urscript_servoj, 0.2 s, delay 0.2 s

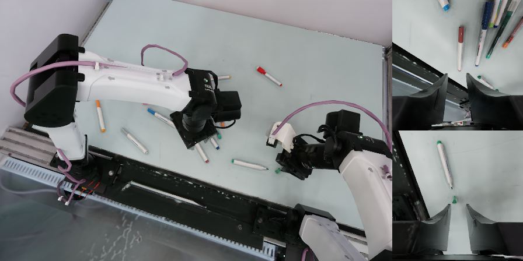R joints 1 62 33 -53 -31 -77, 166 -247 69, 12 52 -84, 98 -17 4, 33. L joints -62 108 78 -65 -10 -109, 152 5 75, 11 13 -98, 73 -68 -1, 38. Camera -80 -67 712, 38 12 -92, 30 -96 0
servoj([0.0203, 1.0751, 0.5756, -0.9176, -0.5454, -1.3468]) # right
rq_move(160) # right
servoj([-1.0881, 1.8845, 1.3639, -1.1309, -0.1671, -1.9100]) # left
rq_move(145) # left

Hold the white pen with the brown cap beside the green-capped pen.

servoj([-0.0988, 1.0883, 0.8185, -1.1029, -0.7594, -1.3662]) # right
rq_move(156) # right
servoj([-1.0874, 1.8870, 1.3480, -1.0996, -0.1623, -1.9090]) # left
rq_move(144) # left
